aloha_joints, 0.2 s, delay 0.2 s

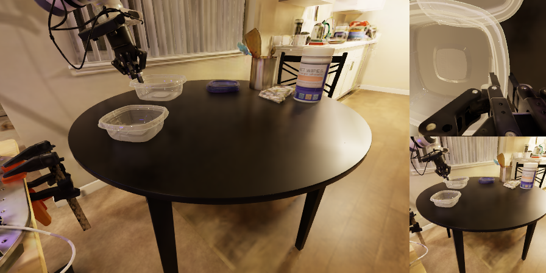R joints 11 8 6 -136 -26 146 8, 504 121 123, 12 -21 -97, -50 83 -25, 15. Camera 198 -506 248, 62 62 -47, 70 -72 -2
[0.192, 0.142, 0.107, -2.371, -0.454, 2.540, 0.138, 0.17]

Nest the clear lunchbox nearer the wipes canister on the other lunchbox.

[0.178, -0.009, 0.096, -2.578, -0.467, 2.605, 0.141, 0.00]
